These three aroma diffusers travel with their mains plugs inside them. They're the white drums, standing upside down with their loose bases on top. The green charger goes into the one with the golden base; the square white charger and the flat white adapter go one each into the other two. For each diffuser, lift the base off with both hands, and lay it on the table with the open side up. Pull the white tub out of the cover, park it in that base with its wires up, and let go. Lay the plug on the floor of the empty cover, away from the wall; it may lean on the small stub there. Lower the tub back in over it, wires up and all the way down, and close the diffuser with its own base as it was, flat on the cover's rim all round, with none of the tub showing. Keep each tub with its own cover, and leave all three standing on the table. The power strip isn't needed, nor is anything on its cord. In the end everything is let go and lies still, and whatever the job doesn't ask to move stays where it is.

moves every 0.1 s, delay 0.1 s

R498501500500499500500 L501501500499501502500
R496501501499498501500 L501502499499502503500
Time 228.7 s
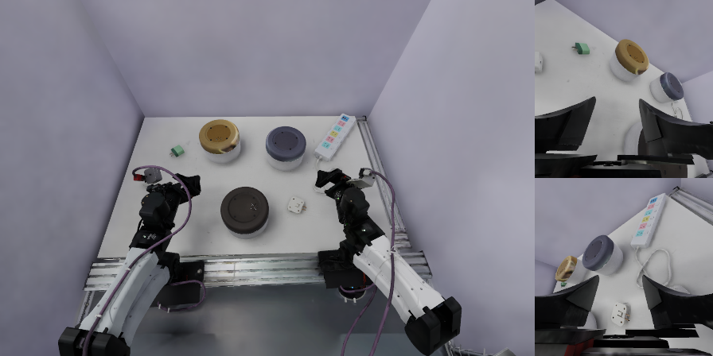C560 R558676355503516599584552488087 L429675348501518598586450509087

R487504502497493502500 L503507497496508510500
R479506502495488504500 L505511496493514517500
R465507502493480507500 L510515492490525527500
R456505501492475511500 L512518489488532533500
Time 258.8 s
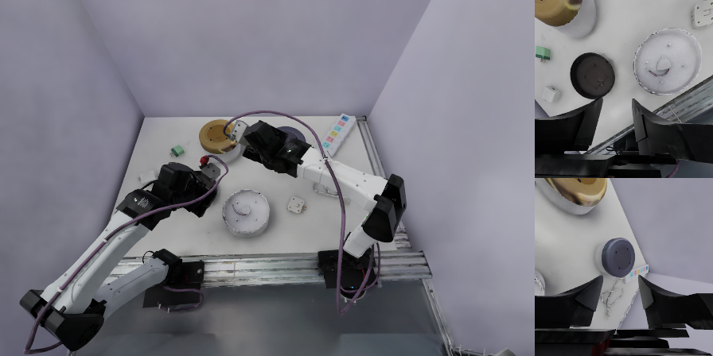C560 R506652373483554583547431555071 L451674329534576555577511437059

R558494507497510521500 L580513498495511492500
R547495507498508520500 L568509499497506492500
R524499504499503516500 L546502502500501492500
R509502502499500513500 L530498505501498493500
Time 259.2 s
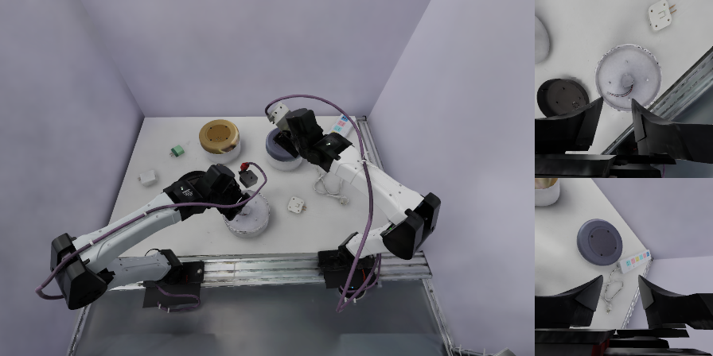C560 R529648378489552584566440545071 L476681327544580540564503423058

R496504500500497509500 L515495506501497495500
R491505499500496507500 L508494506501497496500
R491505499500496506500 L505496505501497497500
R491503498500496506500 L503497503501498498500
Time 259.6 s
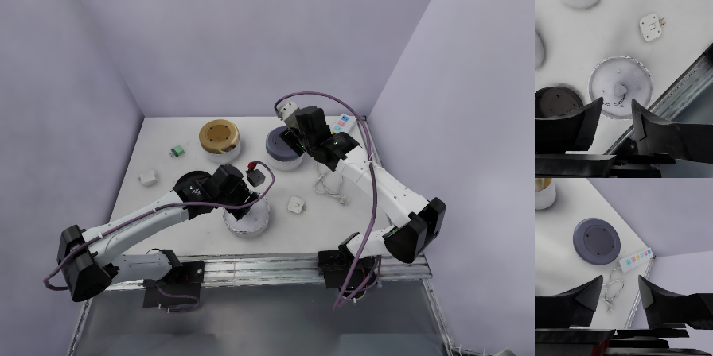C560 R532648378489553584570444544071 L481680327547578541565501424058

R492503499500496506500 L502498503
R491502498500496506500 L502499502
R493501499500497505500 L501499502
R495500500501498504500 L501499502
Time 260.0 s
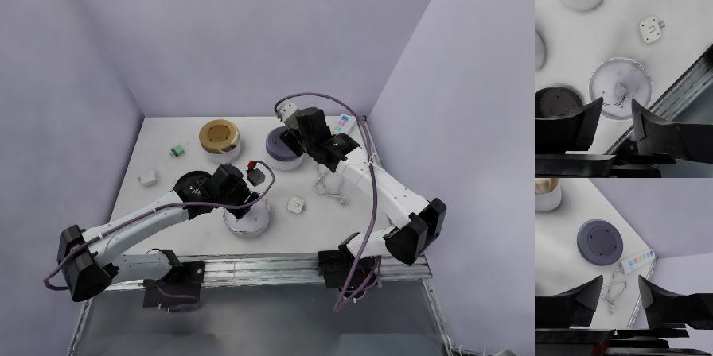C560 R530649378485553584570446546071 L481680328548578541565500424058

R497500500
hold
hold
hold
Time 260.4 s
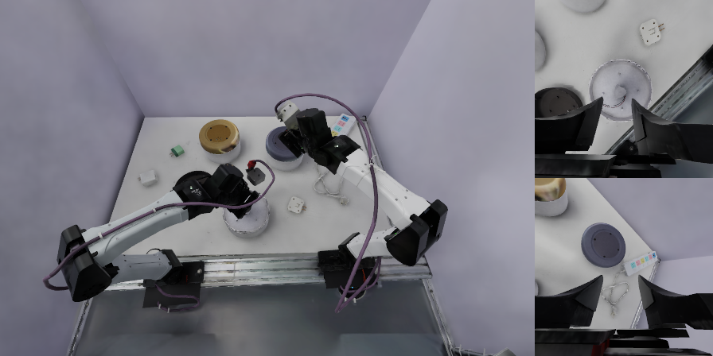C560 R529649378482552584571448547071 L482680328548577542566500425058

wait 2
L499503500500497500500
L499505499499493500500
L499511499499484500500
L499517498499477500500
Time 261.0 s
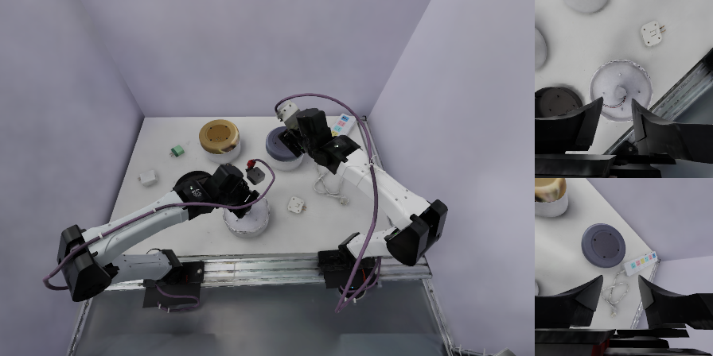C560 R529649378482551584571448547071 L482679329547577544568500427058

L497524498499470501500
L494527499499466501500
L492526501500468501500
L491524503501473501500
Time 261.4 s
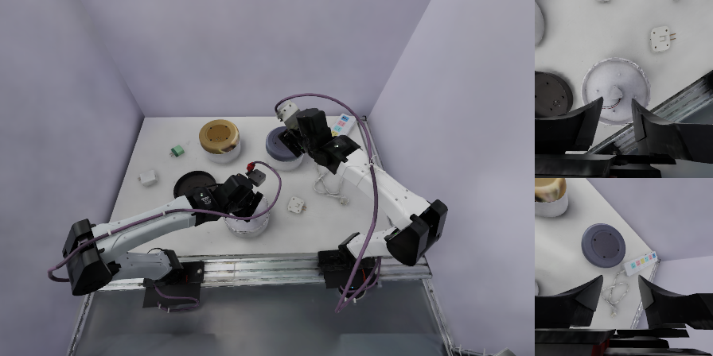C560 R529649378482551584571448547071 L483684327536577552583499444058

L490522504501481501500
L491521503501488501500
L492519502501493501500
L493516501501496501500
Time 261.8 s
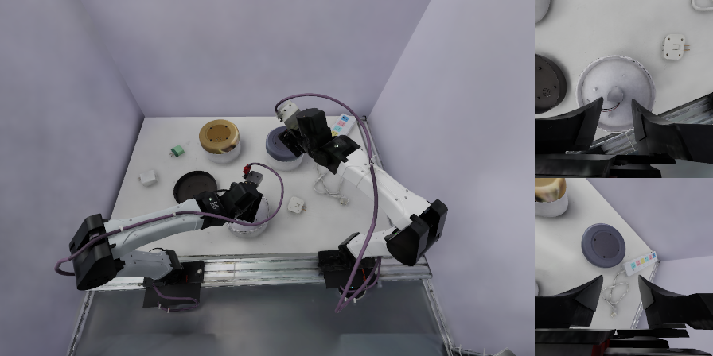C560 R529648378482551584571448547071 L483690328527577558591499459058

L494512500500497502500
L494510500
L494509500
L493508499
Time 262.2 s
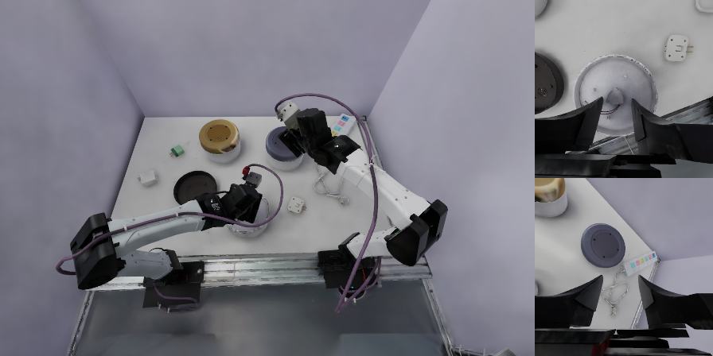C560 R529648378482551584571448547071 L483692328526577559592498461058

L493507499
L493507499
L493507499
L493507498
L494505498
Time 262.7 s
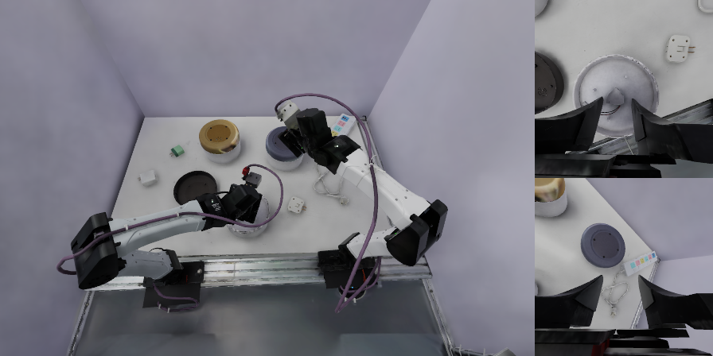C560 R529648378483551584571448547071 L482692328525577559593499462058

L496503499
L498501499
hold
hold
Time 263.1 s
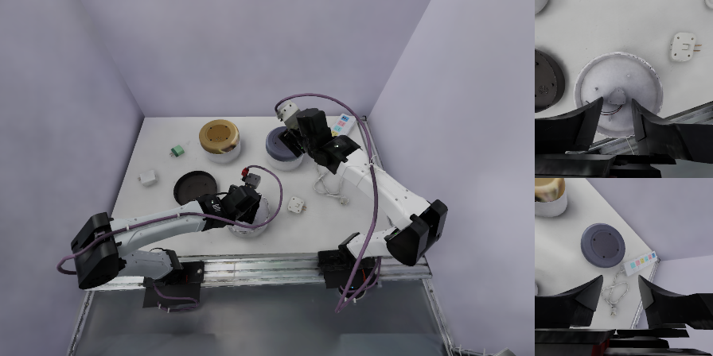C560 R529648378483551584571448547071 L481693328523577559593500463058

hold
L499501499
L499502499
L499502499
L500502499
L501501500500501500460
L501501500500501500460
L501501500500501499460
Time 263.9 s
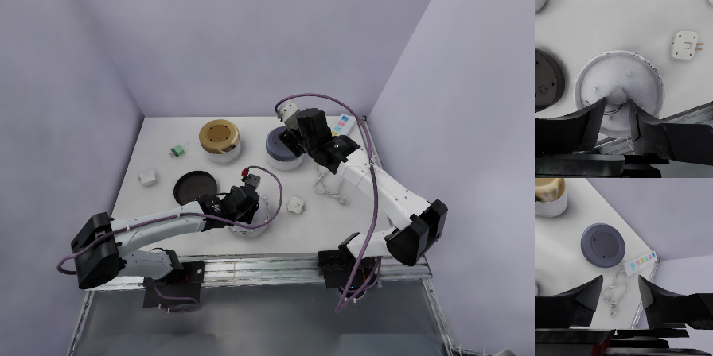C560 R529648378483551584571448547071 L481694328523577559593501463042

L501501500500501499463
L501501500500501499463
L501501500500501499463
L501499500
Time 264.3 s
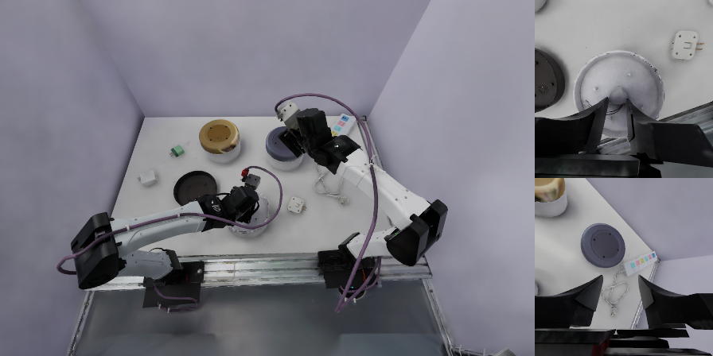C560 R529648378483551584571448547071 L481694328523577559593501463037

L501498501
L502495501
L502491501
L503485501
L504478502
L504466502
L505455503
L506447503
L504444503501500497490
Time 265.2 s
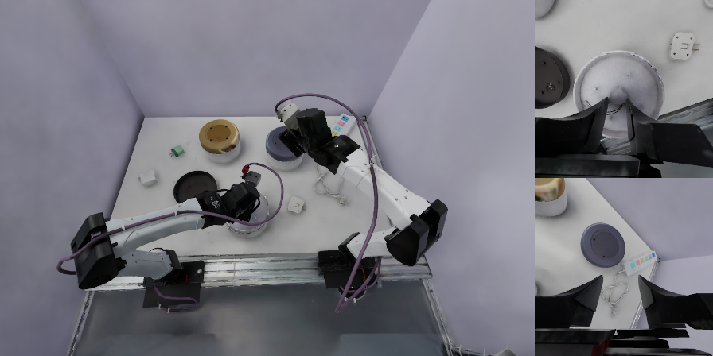C560 R529649378483551584571448547071 L481688328522578558593502463037

L502443501
L500444500
L498445500
L497446499
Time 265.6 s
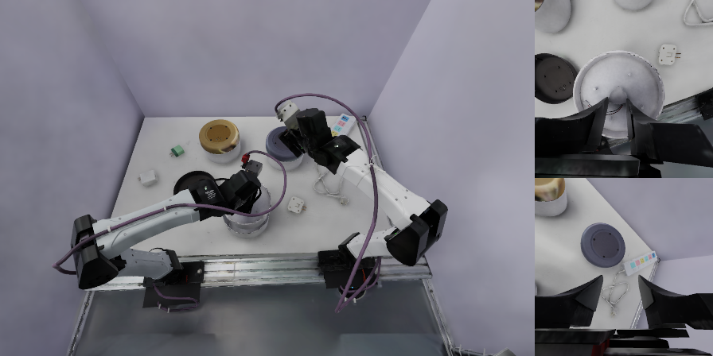C560 R529649378483551584571448547071 L482674329523578559593501463037

L490454504501498498490
L484462509501496497490
L468473519502491497490
L455475529504487495490
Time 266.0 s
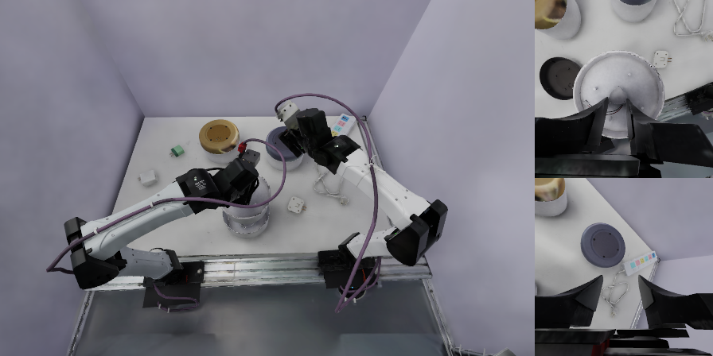C560 R529649378483551584571448547071 L480664330522577559594501465037

L444475538507484493490
L438477541508482493490
L435487541507481494490
L438495543507482495490
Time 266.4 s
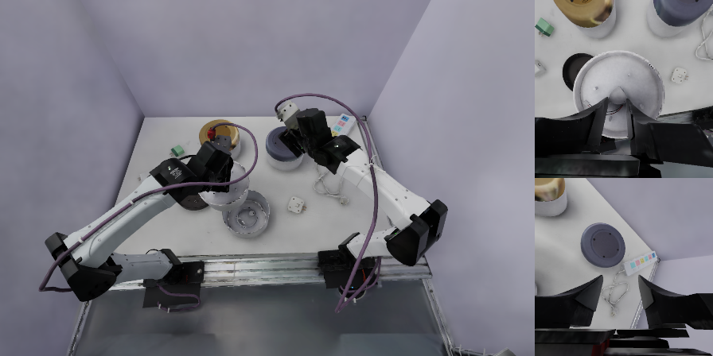C560 R529649378483551584571448547071 L460661340509576565599500486037

L440505541506483497490
L441510538505485498490
L449513533504488498490
L455516529503491498490
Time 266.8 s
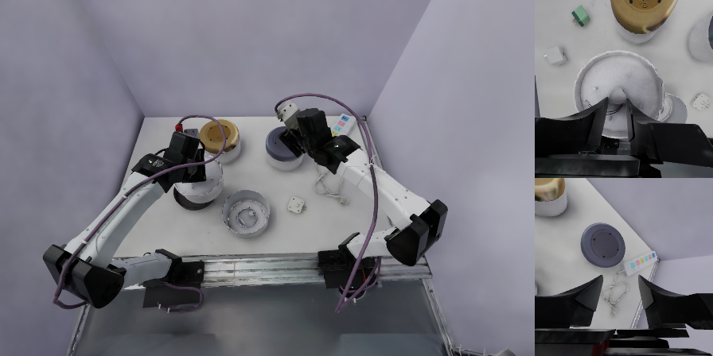C560 R529649378483551584571448547071 L437668349492577563599502511037

L471516524502495498490
L482515520502498498490
L494510517504502497490
L500507515506503497490
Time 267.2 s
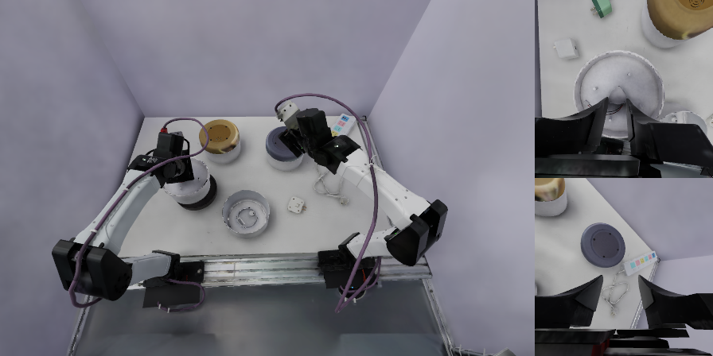C560 R529649378483551584571448547071 L425677352484581557598504522037

L503505515508503497490
L503504515508502497490
L504499515508502497490
L503495515508502497490
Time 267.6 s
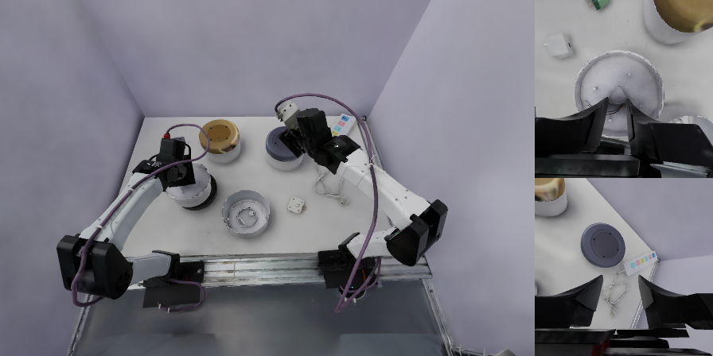C560 R529649378483551584571448547071 L425683352485581556598503521037

L503490516508502498490
L503489514508502498490
L503488513507502498490
L502489512507502498490
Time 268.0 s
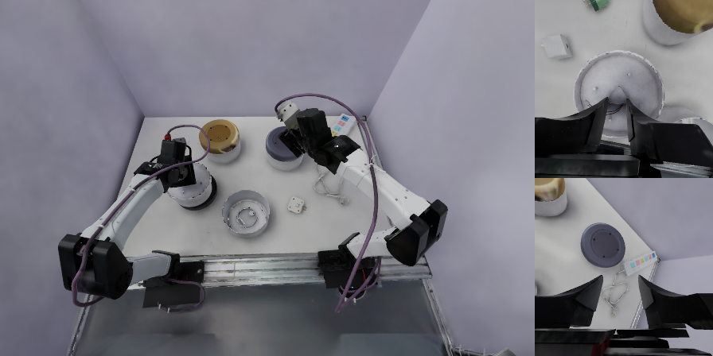C560 R529649378483551584571448547071 L425684353486580558598503521037

L502488512506502498490
L502488512506502498490
L502488511506501498490
L502489509505501498490
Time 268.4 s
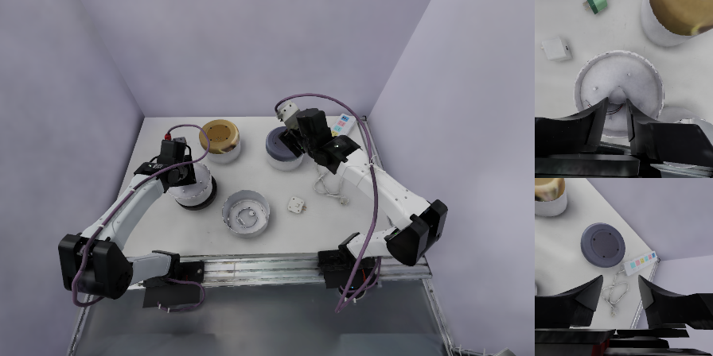C560 R529649378483551584571448547071 L425684354487580559598502520037

L502490507504501499490
L501492505503500499490
L500492503
L500494503
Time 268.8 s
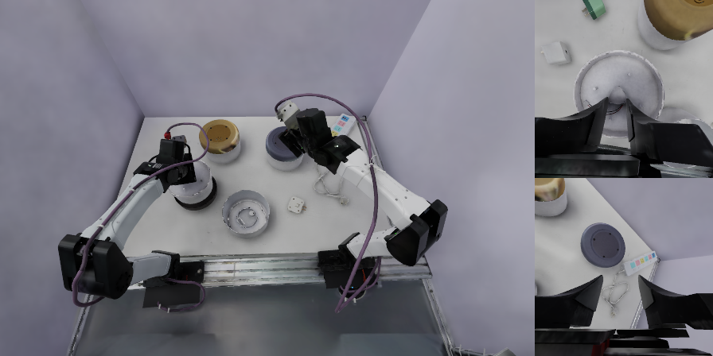C560 R529649378483551584571448547071 L426683355488578561598501519037

L500496501
L500497500
hold
hold
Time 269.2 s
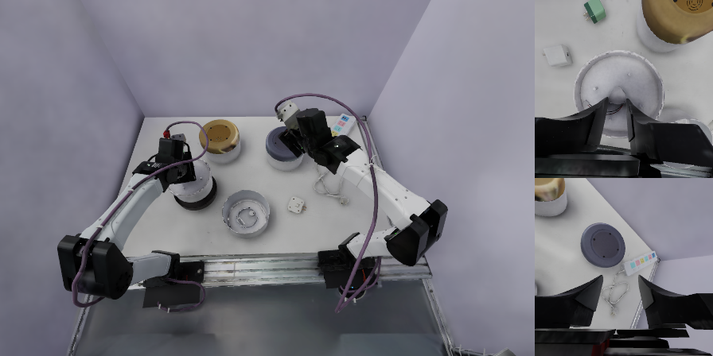C560 R529649378483551584571448547071 L426682356488577562598500519037

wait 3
L500503499
L500504498
L499507497
L499511496
L499516496
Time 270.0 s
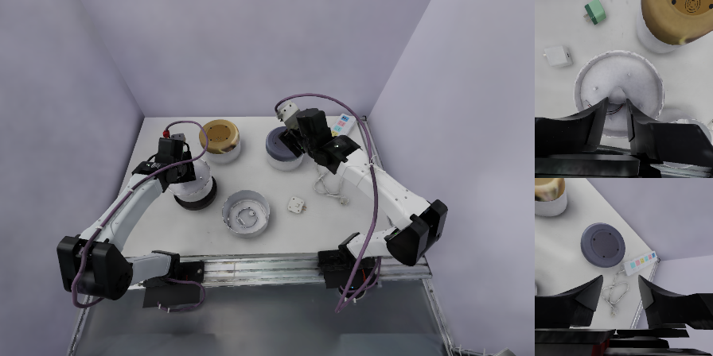C560 R529649378483551584571448547071 L426681356488577563598500519037

L499522496
L499526496
L499526497
L499526498
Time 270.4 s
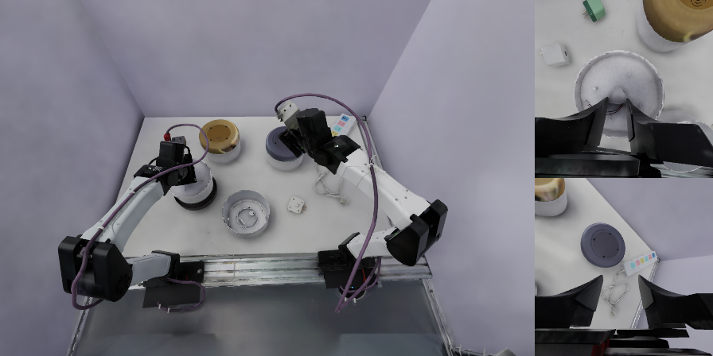C560 R529649378483551584571448547071 L426684355488577563598500519037

L499527498
L499527498
L499526498
L499523499
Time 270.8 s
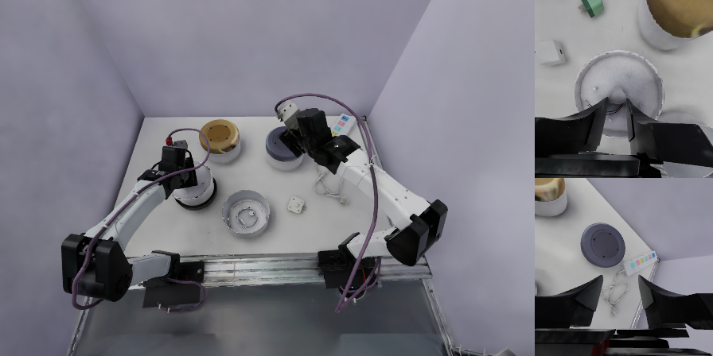C560 R529649378483551584571448547071 L426689355488576564598499519037

L499520499
L499518498
L499516497497500501490
L499516496497500501519
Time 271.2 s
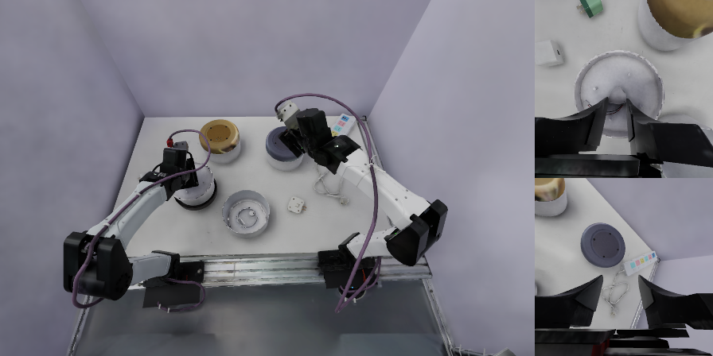C560 R529649378483551584571448547071 L426690356488575565598499519037

L498516495496500501519
L498517495496500501519
L498518492494500501500
L498517490494500501500
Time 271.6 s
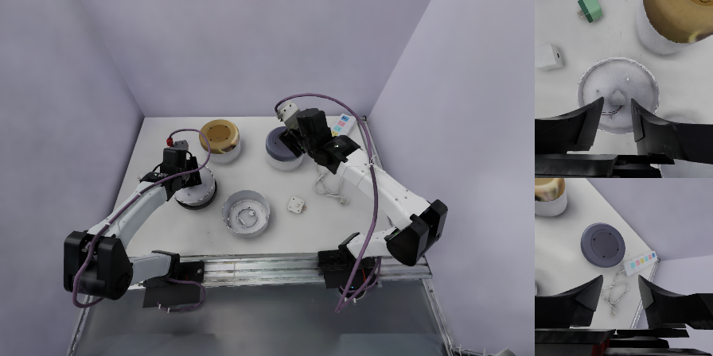C560 R529649378483551584571448547071 L426691357489574566598498519055

L498511492495500501500
L499504494
L499498497
L499495497
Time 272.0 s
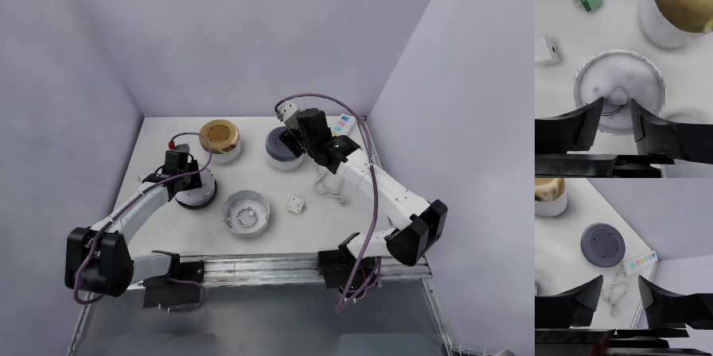C560 R529649378483551584571448547071 L426694356488576564598499519055

L499492497
L500488498
L500487500
L501488501
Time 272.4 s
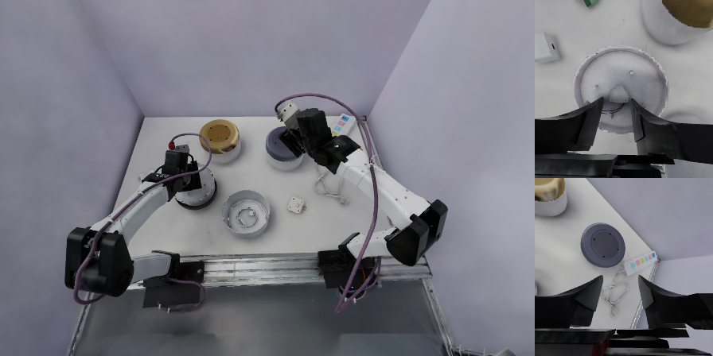C560 R529649378483551584571448547071 L425694355488578562598500519055

L501490501
L501491501
L500490501
L501490502
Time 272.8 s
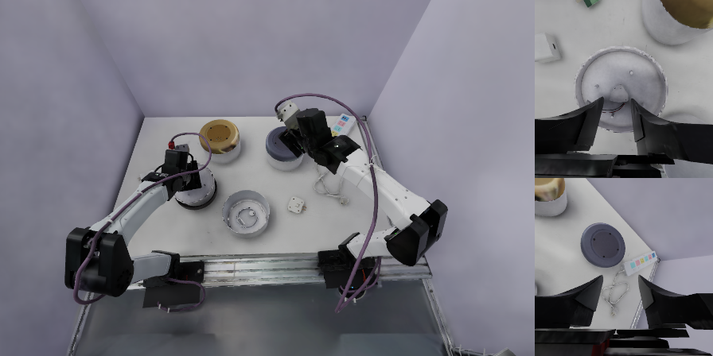C560 R529649378483551584571448547071 L425694355488578561598500519055

L501491502
L501493501
L500496500
hold
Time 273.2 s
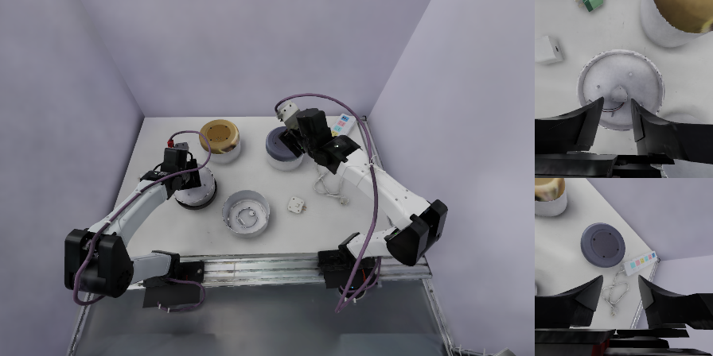C560 R529649378483551584571448547071 L425692355488577562598500519055

hold
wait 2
L500496501
L500492501
L498481502
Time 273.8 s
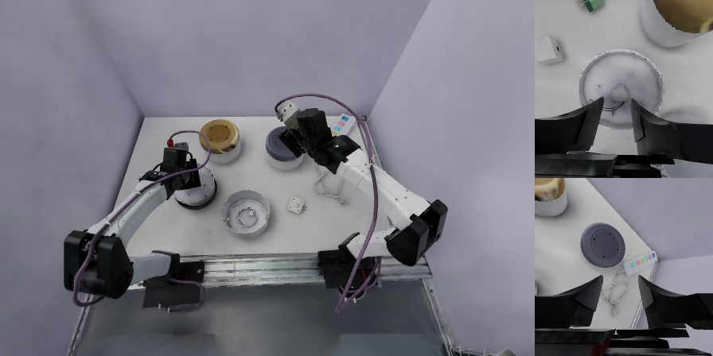C560 R529649378483551584571448547071 L425691355488577562598500519055

L495474502500499500500
L482472507499495499500
L469475511498492498500
L449483517494489497510
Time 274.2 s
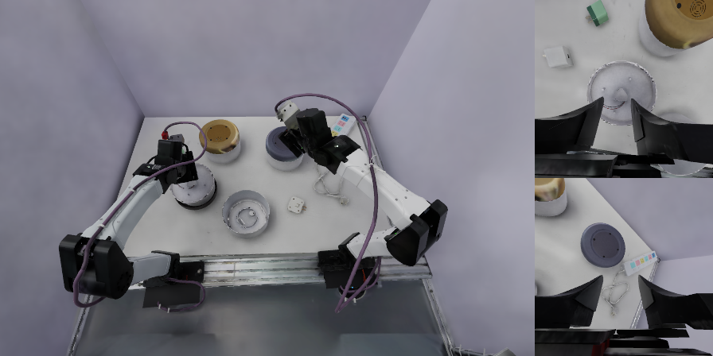C560 R529649378483551584571448547071 L423681358486575564597499523055

L437490522490489497510
L428505523485490496513
L425515521482493495507
L429532514478497493510
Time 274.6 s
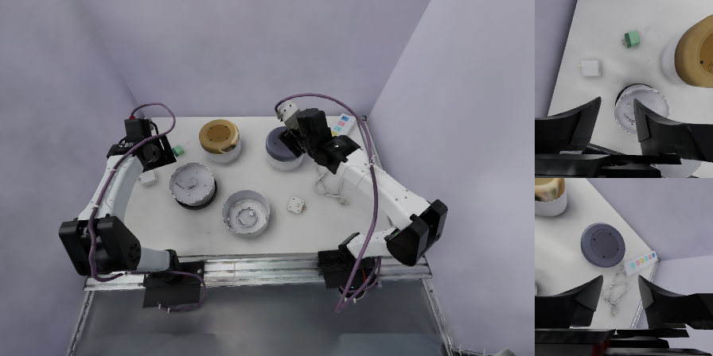C560 R529649378483551584571448547071 L400675367476578557592498540068

L434543509476500492506
L450548502478504491508
L464548496480506491500
L483536493485506492500
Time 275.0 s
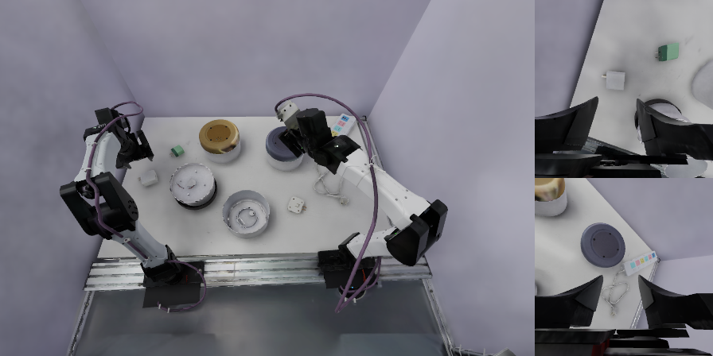C560 R529649378483551584571448547071 L376685371477589539588502547078

L494523494490506493500
L502513495495505495500
L504508496497504496500
L504508496497503496500
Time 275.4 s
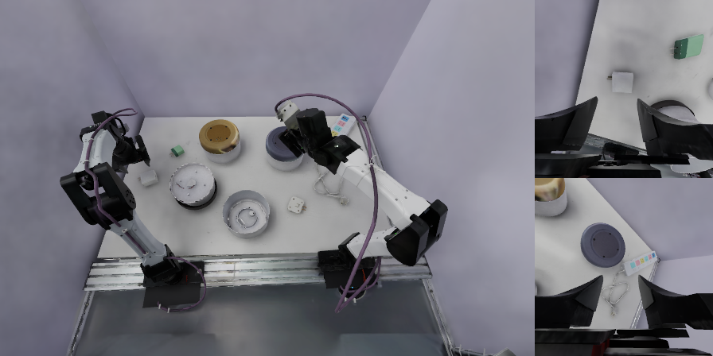C560 R529649378483551584571448547071 L372690370482593532590502544080

L504508496497502496500
L503508497498502497500
L503508497498502497500
L503508497498501497500
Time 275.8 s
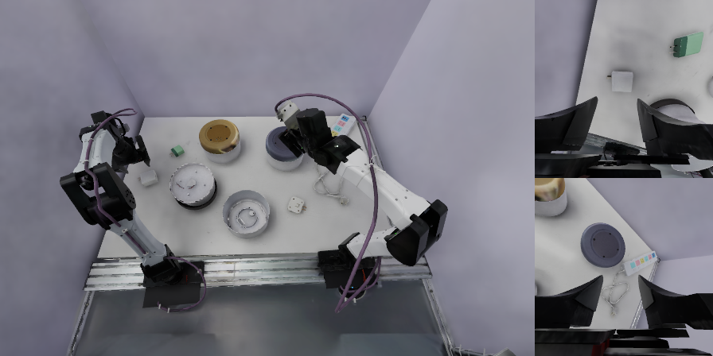C560 R529649378483551584571448547071 L372690370483593532590502543080

L503508497498501497500
L502507498
L502504498
L501502499
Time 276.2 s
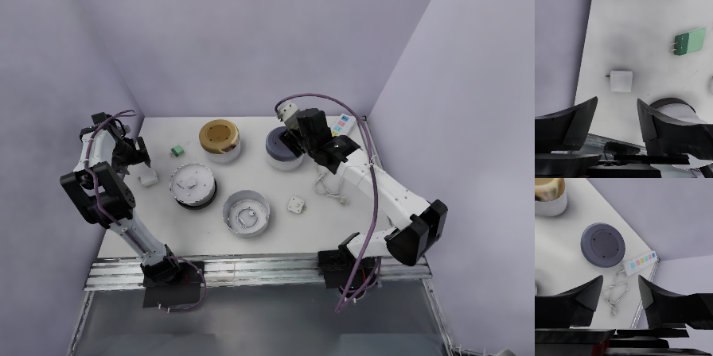C560 R529649378483551584571448547071 L372692370486594531591500542080

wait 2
L500504500
L500508501499499501500
L499519503499498501500
L499530507500497501500
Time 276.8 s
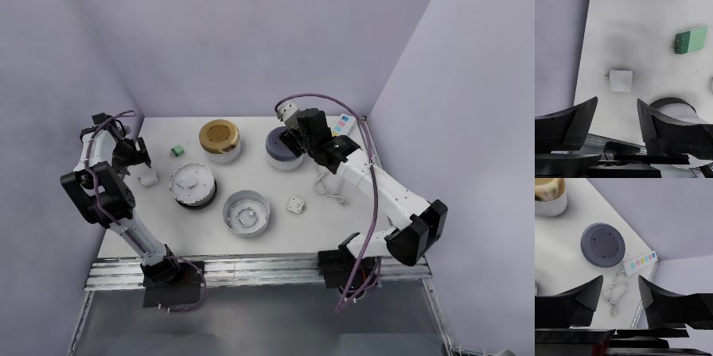C560 R529649378483551584571448547071 L373693369487594530591500542080

L498535509501496501500
L496534512502496502500
L495526513504496503500
L494520513505496504500
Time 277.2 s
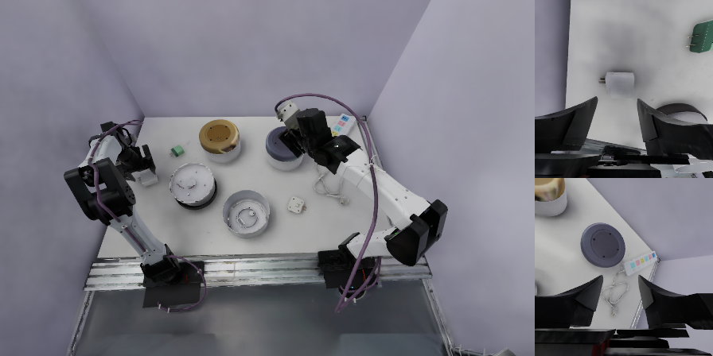C560 R529649378483551584571448547071 L373704368489596526591499542080

L494517511505496504500
L494515511504497503500
L495513510504497503500
L496511509503497503500
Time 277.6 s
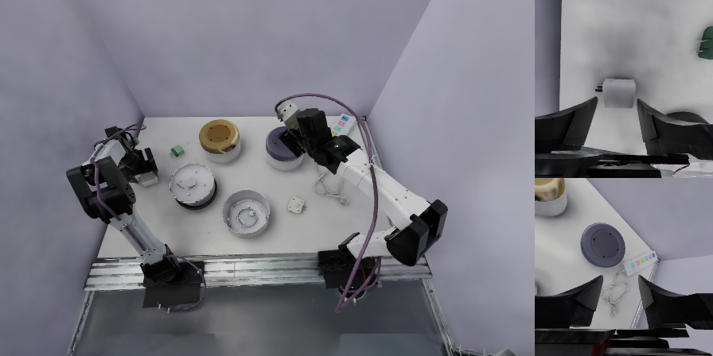C560 R529649378483551584571448547071 L373709369488595528590499543080

L496508507503497503500
L496505508503497503500
L496503507503497503500
L497502507502497503500
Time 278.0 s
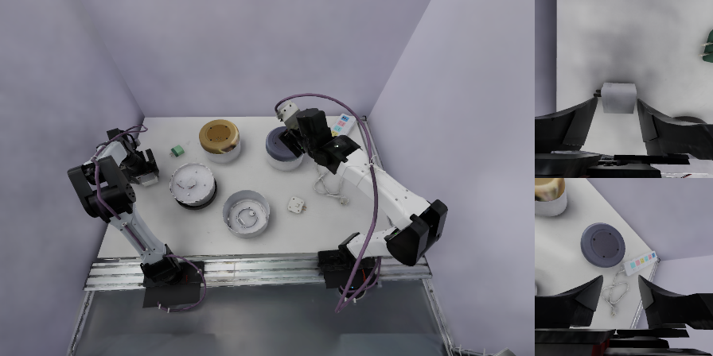C560 R529649378483551584571448547071 L372712370487595528590499543080

L497501506502497502500
L497501505502497502500
L497501506502497502500
L497501505502498502500
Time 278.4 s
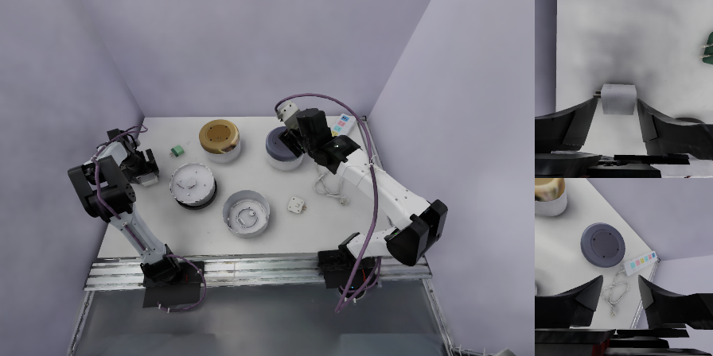C560 R529649378483551584571448547071 L372712370487595529590499544080

L498501503
hold
hold
hold
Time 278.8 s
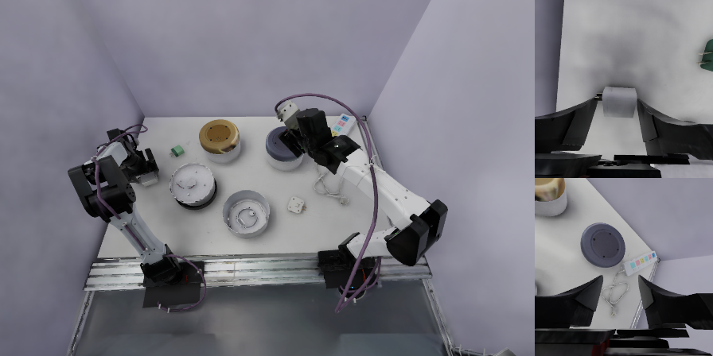C560 R529649378483551584571448547071 L371712371485594530589499545080

hold
hold
L501500500499500500460
L501500500499500500460
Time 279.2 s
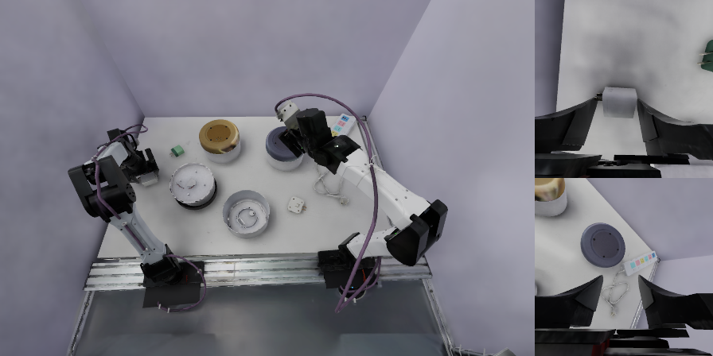C560 R529649378483551584571448547071 L371712371485594530589500546075

L501499500500500500460
L501499500500501499460
L502499500500501499460
L501495500
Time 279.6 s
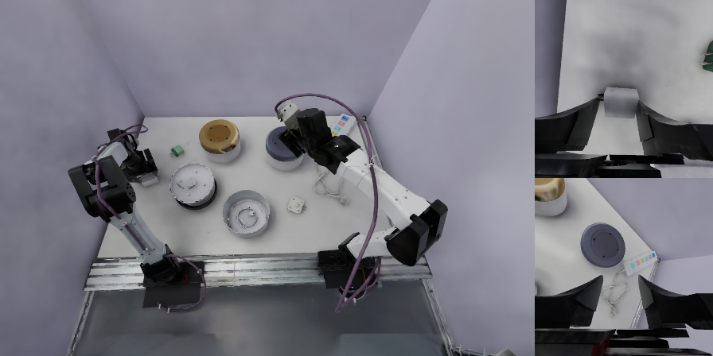C560 R529649378483551584571448547071 L371712371484594530589501546071

L501491500
L501479500
L501466500
L501453502501500501490
L501443504504499502490
L512432501507496504490
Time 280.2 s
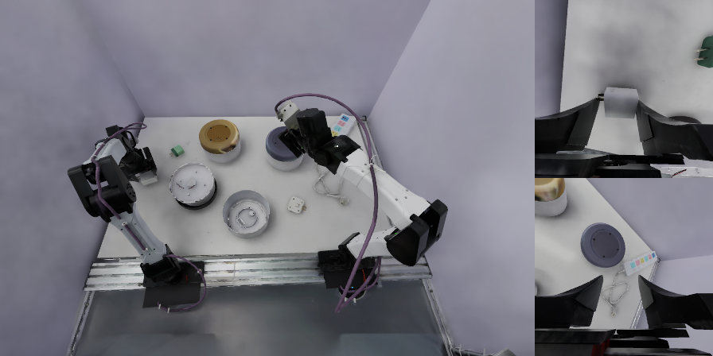C560 R529649378483551584571448547071 L372708371486595527589501545071

L522420498509494505490
L541411493511492505490
L554407491512490505490
L568420483510490503490
